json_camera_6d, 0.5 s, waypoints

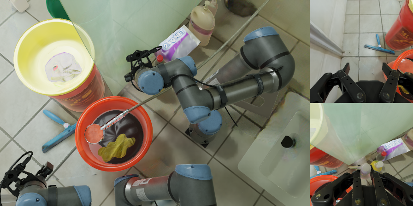R -68 -133 1122, -19 -24 95, 94 -31 11, 26. L -433 269 971, -38 -2 93, 62 -74 24, 88. Camera 1427, 0 -31 -95
{"right": {"position": [-0.068, -0.133, 1.122], "rotation": [-0.274, -0.918, -0.287, 0.943, -0.315, 0.106], "gripper": 0.026}, "left": {"position": [-0.433, 0.269, 0.971], "rotation": [-0.684, -0.667, -0.295, 0.625, -0.744, 0.236], "gripper": 0.088}}

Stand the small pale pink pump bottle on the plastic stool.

{"right": {"position": [-0.021, -0.146, 1.032], "rotation": [0.236, -0.930, -0.281, 0.960, 0.268, -0.081], "gripper": 0.000}, "left": {"position": [-0.433, 0.269, 0.971], "rotation": [-0.684, -0.667, -0.295, 0.625, -0.744, 0.236], "gripper": 0.088}}
